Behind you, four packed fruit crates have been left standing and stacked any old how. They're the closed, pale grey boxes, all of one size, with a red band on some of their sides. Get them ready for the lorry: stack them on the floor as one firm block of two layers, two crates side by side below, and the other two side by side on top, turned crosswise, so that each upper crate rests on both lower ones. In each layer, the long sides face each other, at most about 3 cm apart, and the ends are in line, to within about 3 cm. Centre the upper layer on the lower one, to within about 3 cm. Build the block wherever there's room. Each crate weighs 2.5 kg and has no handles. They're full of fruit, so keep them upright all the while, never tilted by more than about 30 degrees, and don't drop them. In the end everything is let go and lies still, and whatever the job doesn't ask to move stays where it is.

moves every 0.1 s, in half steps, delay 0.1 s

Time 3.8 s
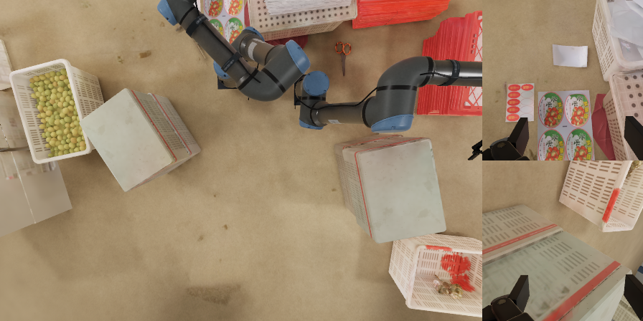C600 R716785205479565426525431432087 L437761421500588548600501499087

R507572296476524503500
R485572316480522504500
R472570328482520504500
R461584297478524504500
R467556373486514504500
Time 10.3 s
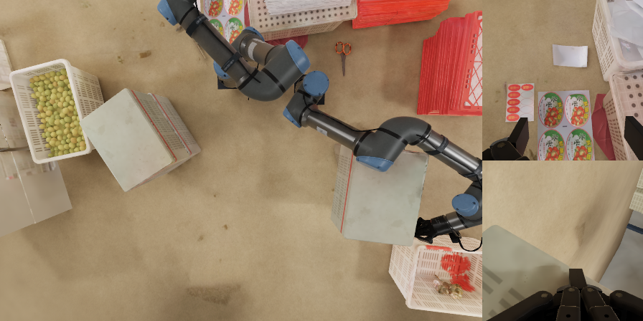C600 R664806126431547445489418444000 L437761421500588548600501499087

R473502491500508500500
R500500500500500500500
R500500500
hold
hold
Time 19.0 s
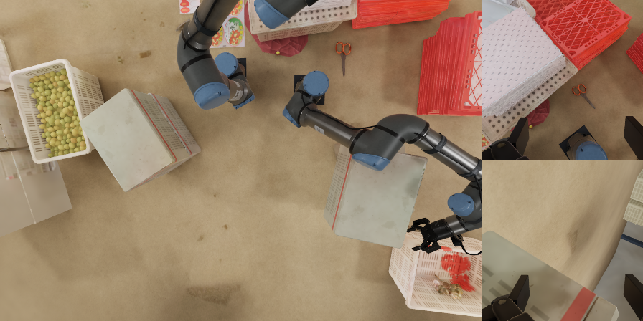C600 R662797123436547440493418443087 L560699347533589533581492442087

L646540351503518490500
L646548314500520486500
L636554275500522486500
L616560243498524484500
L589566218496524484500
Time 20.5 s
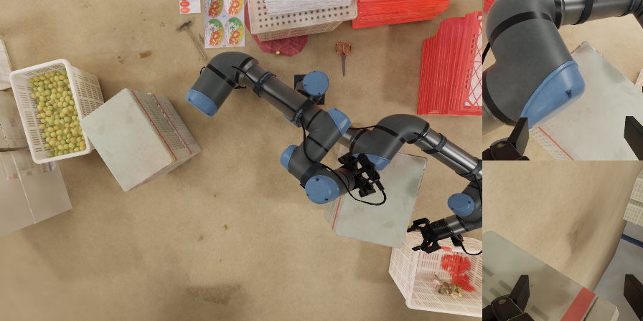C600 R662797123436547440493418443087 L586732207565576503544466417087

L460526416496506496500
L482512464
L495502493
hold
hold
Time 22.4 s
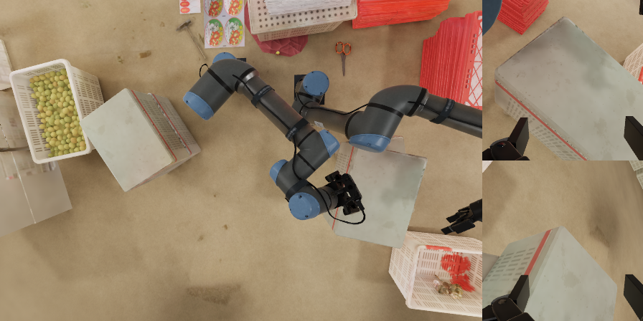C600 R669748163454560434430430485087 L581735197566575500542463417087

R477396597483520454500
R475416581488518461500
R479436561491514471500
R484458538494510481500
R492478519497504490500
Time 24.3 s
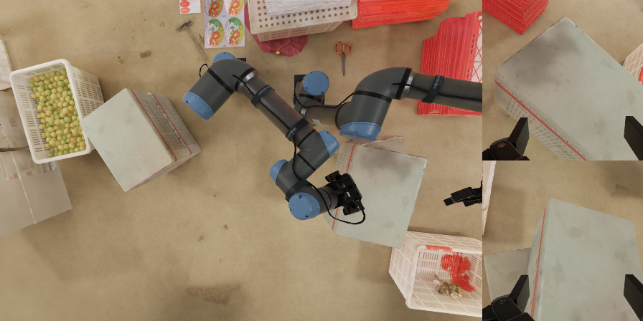C600 R665742186462574444408466517087 L581735197566575500542463417087

R511598557515556472500
R513598563515560474500
R514594567513562476500
R514590569514564480500
R514582569512564485500
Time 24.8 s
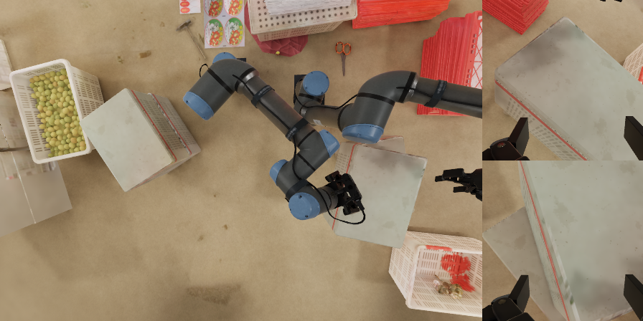C600 R668762201460587472419480555087 L581735197566575500542463417087

R516574567513562488500
R513564563511558491500
R512554555509552493500
R511544545508542497500
R510532535506532499500
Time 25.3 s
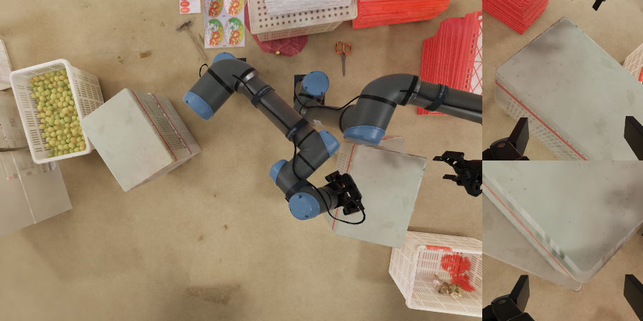C600 R671775214460591497447480583087 L581735197566575500542463417087

R506522521504520500500
R503512510502510500500
R500506500
hold
hold
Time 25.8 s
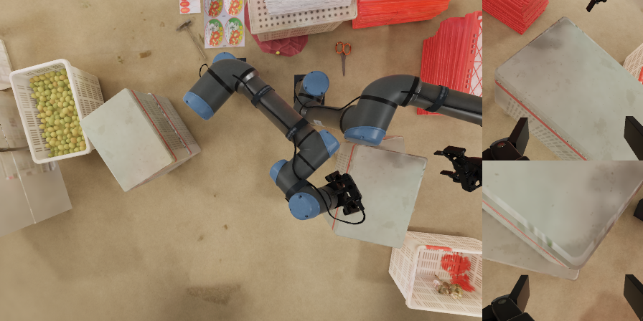C600 R671778217460591502455478587087 L581735197566575500542463417087

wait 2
L506508481
L516526432498502496500
L527558362493504493500
L528592300489508491500
L518620267487508489500
L501638258487508489500
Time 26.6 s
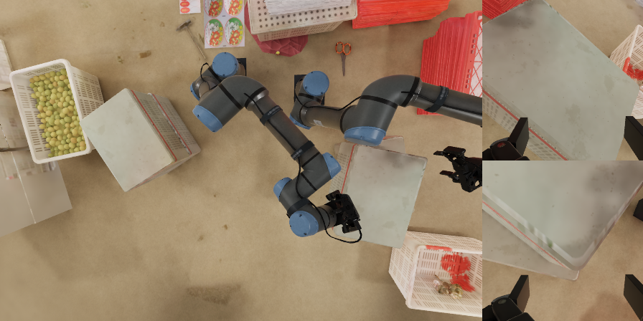C600 R671778217460591502455478587087 L585749166570572493536457418087

L481644279489508489500
L472628322489508493500
L475590384493504495500
L488544447
L498514486
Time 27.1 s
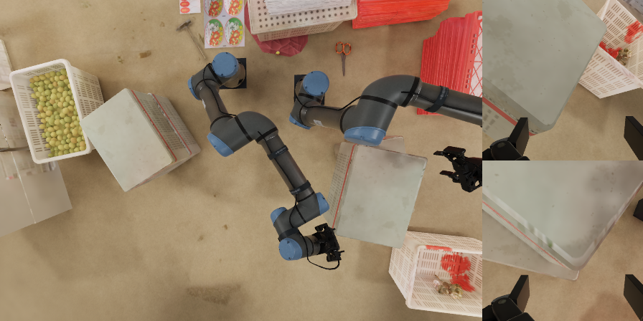C600 R671778217460591502455478587087 L581772131573566485530449420087

hold
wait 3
R496510502 L498514500502500502500
R493518505 L494526501502498504500
R491516507 L494526501
R493510507 L494526501502498504500
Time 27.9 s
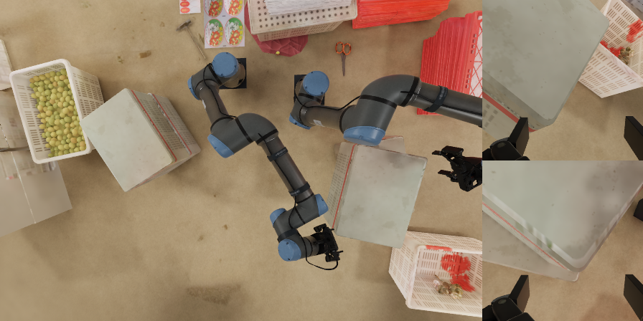C600 R670780217459591502455478587087 L580775131572568486532450419087

R493512507 L494528501504498504500
R494512505 L494524501
R496514502 L496526500504496502500
R498518502 L498528500502496502500
R498516502 L498526500
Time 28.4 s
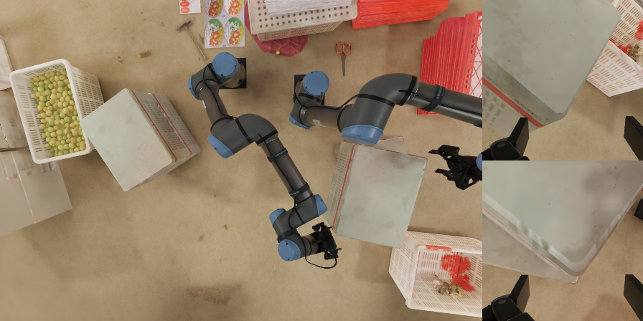C600 R669784218459591502455478587087 L580780132571569490534453419087

R498516502 L498524498502498504500
R500516502 L498528498504496504500
R498516502 L498524498
R500514502 L500524500502496502500
R500516502 L500526500502498504500
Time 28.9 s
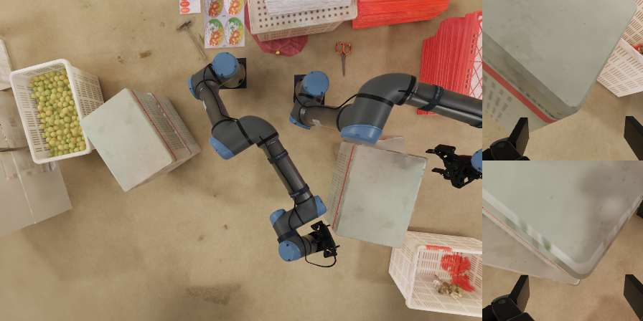C600 R669788218459591502455478587087 L580785132570571493537455419087

R500514502 L500526500
R498516502 L500526500504498504500
R498518502 L500524500
R500516502 L500524500504496502500
R498512500500498500500 L500522500
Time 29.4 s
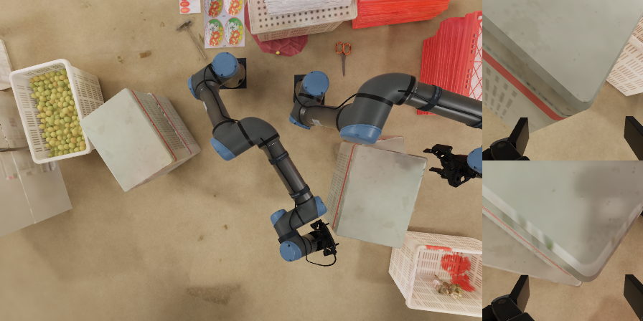C600 R669792218459591502455478587087 L580792132569573496540458418087

R498510500 L500520500502496502500
R496514500 L500522500502498504500
R494510497 L506518503
R489508495 L511514505502498504500
R489508493 L513514507
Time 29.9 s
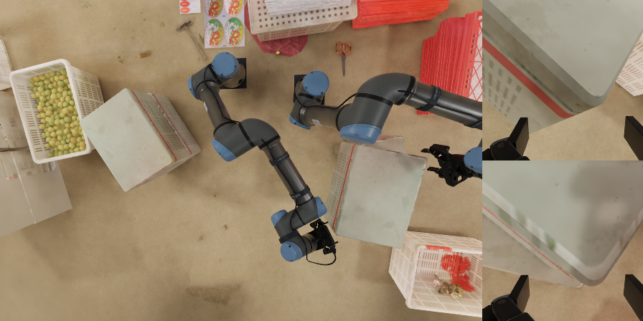C600 R668795217459591502455478586087 L580795132567574498542460418087

R489506495 L509512505502496502500
R489502495 L511508505
R487498495 L511504507
R491498495 L511500505
R491498495 L506500503
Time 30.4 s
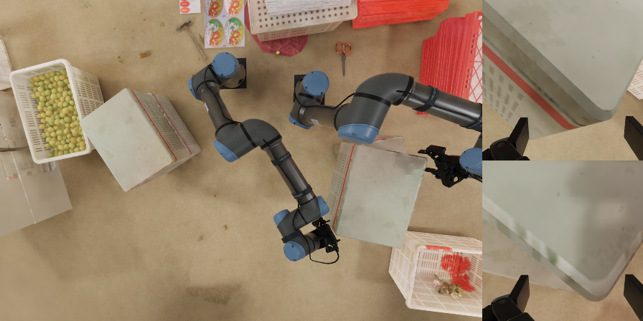C600 R666796216459591502455478586087 L583797134567575500544461419087

R493498495 L506498503
R494498497500500500492 L504498504500500500492
R498498500500500500492 L502498502500500500492
R498496500500500500486 L500496500500500500486
R500496500500500500493 L500496500500500500493
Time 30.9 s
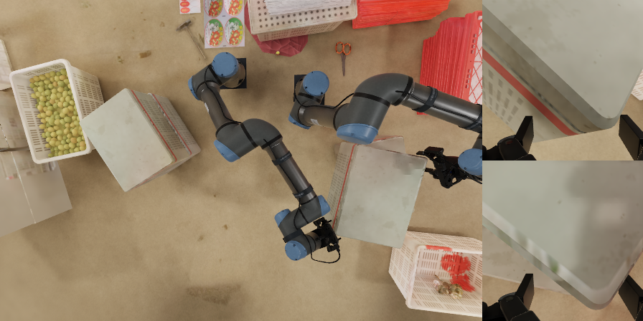C600 R665796216459591502455478586079 L583797134567575500544462419079

R500496500498498498490 L500496500500500500490
R500498498498498500494
R498498498498498500492 L500498500500500500493
R498498498500500502493
R498500498500500500490 L500498500500500500493
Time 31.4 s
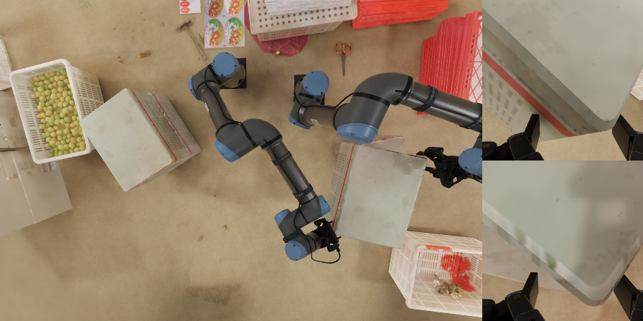C600 R666795216459591501454478586072 L583797134567575500544462419066

R498500498500500500490
R498500498500500500487 L500498500500500500494
R496500498500500500488
R496498498500500500485 L500498500500500500494
R496498496498500500485
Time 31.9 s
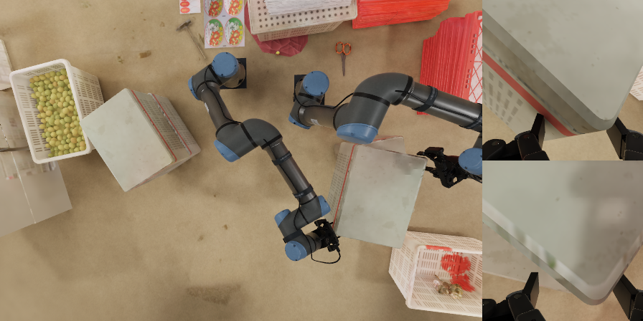C600 R666795216460592502454478586071 L583796134567575500544461419060

R496498496498500502482 L500500500500500500494
R496498496498500502482
R496498496500500502479 L500498500500500500494
R498500498500500500480
R498500498500500500477 L500498502500500500494
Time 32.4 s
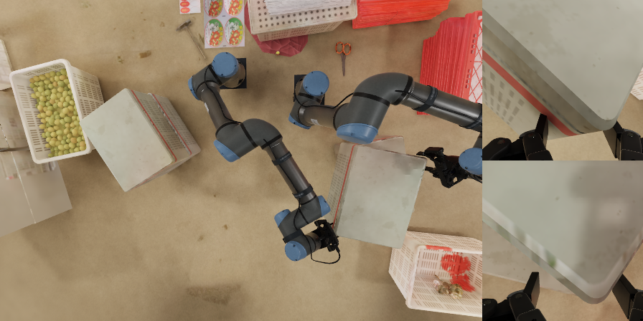C600 R666795216459591502454478586069 L583796134566575500544462419051

L502498502
R498498498 L502498502500500500493
R496498498 L502498502500500500495
R496498498 L502498502500500500460
R496500498 L502500502500500500460
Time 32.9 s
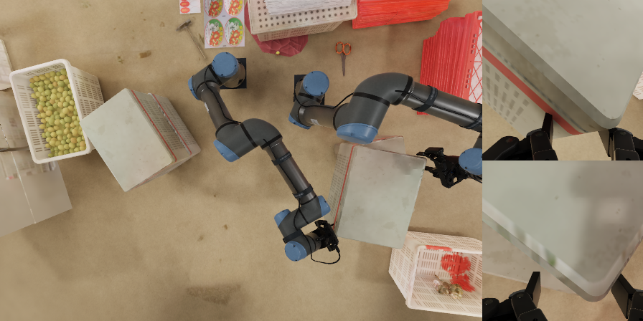C600 R666795216459591502454478586068 L583796134566575500543462418044

R496500498 L502500502500500500460
R496500498 L500500504502500500461
R496500498 L500500504502500500461
R496500496 L502500504500498498462
R496500496
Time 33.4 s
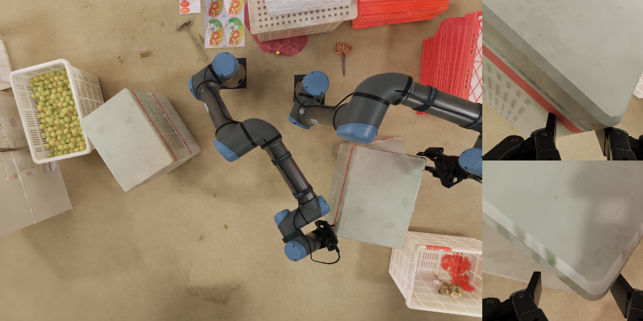C600 R666795216460591502454478586067 L582796134566575500543462418038

R496500498
R496500498 L502500504
R496500498 L502500504
R493498495 L505498506
R493496493 L505496507
R493492493 L505492507
R493488493 L507488507
R493484495 L509480507
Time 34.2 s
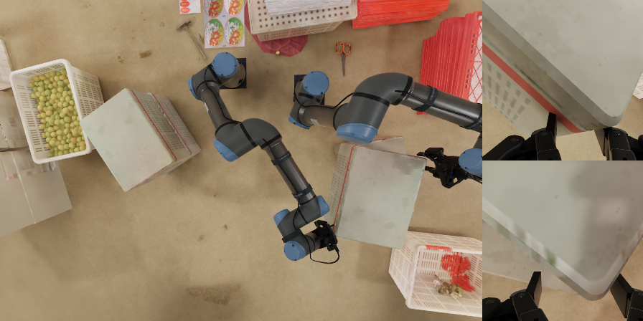C600 R666794216460591502454478586067 L582796134566575500543462418037

R493482495 L509474507
R493488495 L509480507
R493494495 L509488507
R493498495 L511490507
R493498495 L511490507
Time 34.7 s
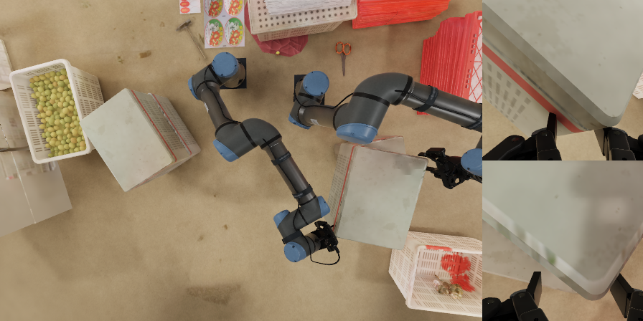C600 R666792216460591502454478586066 L582794134566575500543462418037

R493498495 L511490507
R493498495 L511490507
R493498495 L509492507
R493498495 L509492507
R493494493 L511488509
R493490493 L511482509
R495482491 L509476511500500498490
R495480491498502500490 L508470513
R499480488498506502490 L506472517500504498490
R501484488498508502490 L504470520
R503486488498508502490 L502474522500506498490
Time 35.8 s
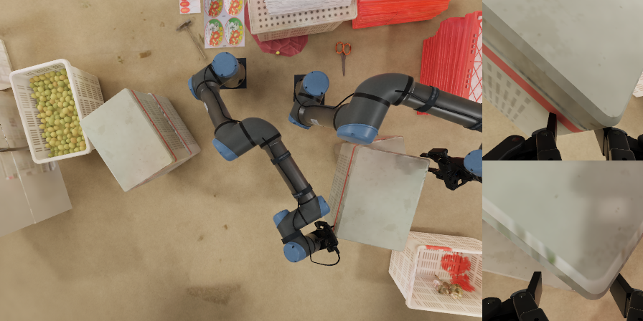C600 R667789215460591503456478587066 L581791135566575498541462417037

R499490488500506500490 L502476522
R501492488500506500490 L502480522500504498490
R501494488500506502490 L504480522500504498490
R502496486498506502490 L504480522500506498490
R501496488498508502490 L503482524
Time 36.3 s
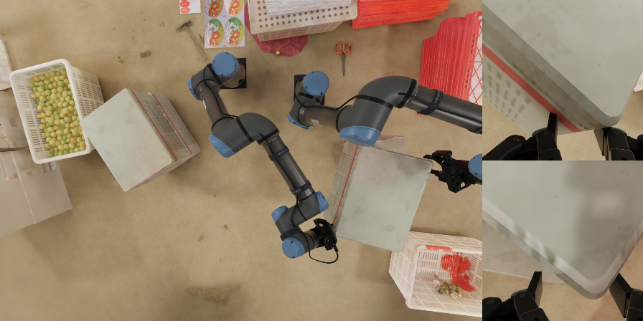C600 R668787214460591505460478589065 L579790137566575495537463415036

R500494486498508500490 L503482524500504498490
R500494486498508502490 L503482524498504498490
R502494484498508502490 L503482524498506496490
R502496486500508502490 L501482524498506496490
R500496486500508502490 L501482526500506496490
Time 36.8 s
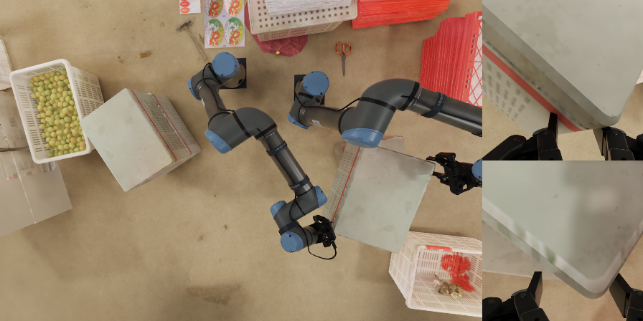C600 R670786212460592507465478591065 L577789141565575491532462413035

R500496486500508502490 L501482526500506498490
R500496484498508502490 L501482526500506498490
R502496484498508500490 L501484526500506498490
R502496484498510500490 L501484526500506498490
R502496484500510502490 L501484528498506498490
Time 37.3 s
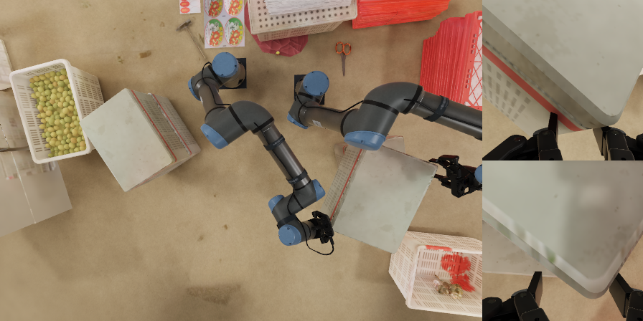C600 R672786210461592509471478593065 L575788144564575487526463411035

R500496484500510502490 L499484528498506498490
R500496484500510502490 L499484528498508498490
R500496482498510502490 L499482528500508496490
R500496482498510502490 L499484530500508496490
R498496480500510502490 L497486530500506496490
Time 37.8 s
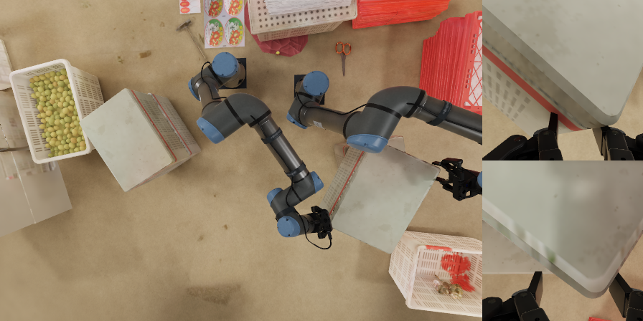C600 R674785207461591512478478595065 L572787149564575482520462409034

R498496480500510502490 L497486530498508498490
R500496480500512502490 L497484530498508498490
R498498480498512502490 L497484530498508498490
R496498480500512502490 L495486531500508498490
R496498478500512502490 L495488531500508498490
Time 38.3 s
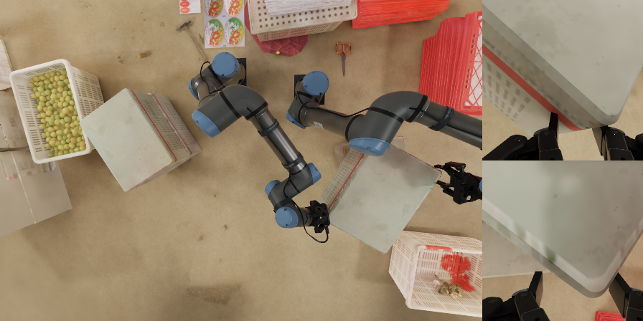C600 R676785204463591515486478597064 L569787154562575477513462408034

R496498478500512502490 L494488533500510498490
R495498476498512500490 L494486533498510496490
R493498477498512502490 L492486533498512496490
R491498475500512502490 L490486533498510496490
R492500479500510502490 L493486529500508498490
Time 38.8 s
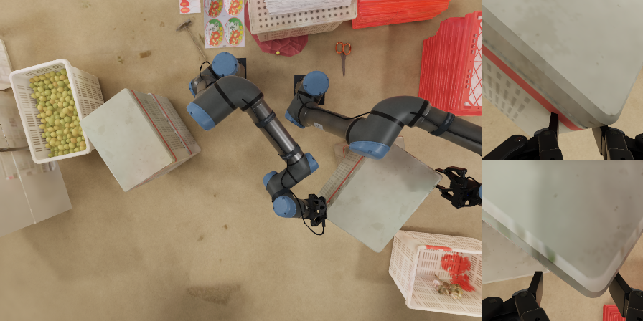C600 R676785200464591519495478597064 L565787160559575471504462408034

R490500479500510500490 L493488529500508498490
R490498479498512500490 L493488529500508498490
R490498479500512502490 L493490529498508498490
R484498480500510502490 L491488525498508498490
R480498482500510502490 L489488523498508498490
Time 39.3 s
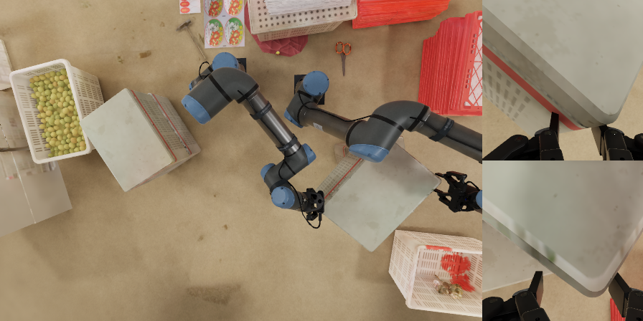C600 R676785196466592522503478598063 L562787165557576467497462408033

R476498481500510502490 L483488526500508496490
R480494486498508502490 L492486521
R477494491 L489488513
R473498493 L489488507
R467494494 L483488508498500498490
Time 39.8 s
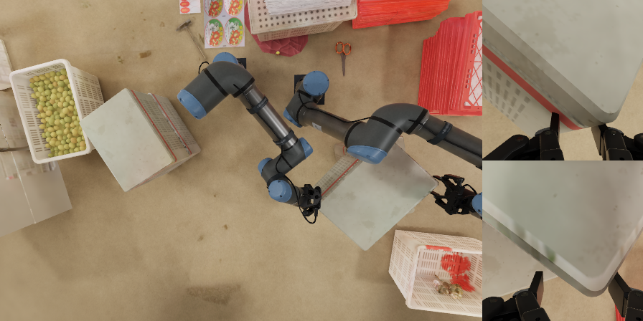C600 R673785194466591523508478597063 L557787168556575465493462408032

R471492493 L487488508
R471492495 L489488507
R473492495500502500490 L491488505
R475492497 L493488505
R479494496 L494488505
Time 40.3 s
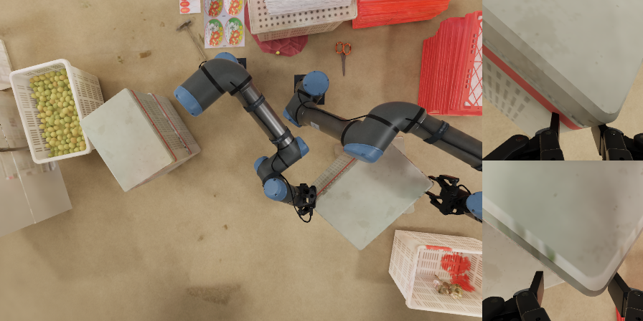C600 R669785193467591523508478597062 L553786168555575464492462408032

R480494498 L496488504
R477494497 L496488504
R479492496 L496490504
R479494496 L496490504
R481494496 L498490504
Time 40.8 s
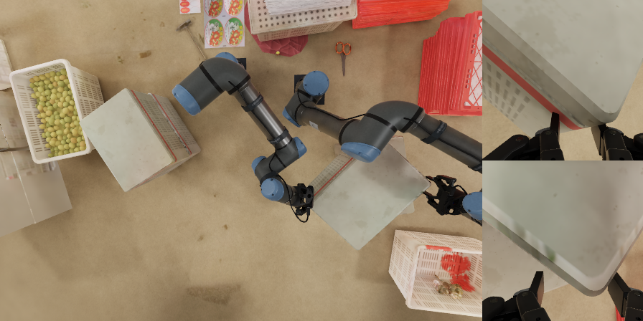C600 R667785193467591524508478597062 L551786168555575464492462408032

R481494496 L498488504
R481492496 L500488504
R482492498 L500490504
R484494498 L500490504
R484494498 L501490506
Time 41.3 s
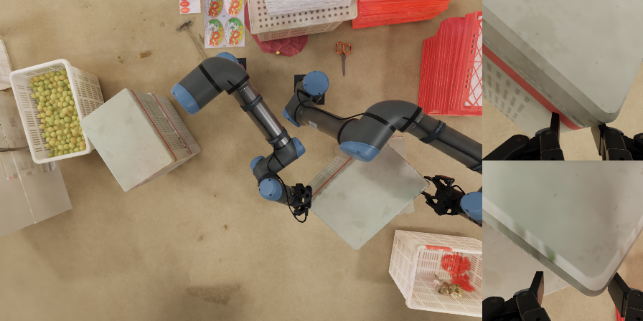C600 R665785193467591524508478597062 L549786168555575464492462408032

R483494496 L501488506
R483494496 L501490506
R483494496 L502490504
R485494496 L502490504
R485494496 L502488504
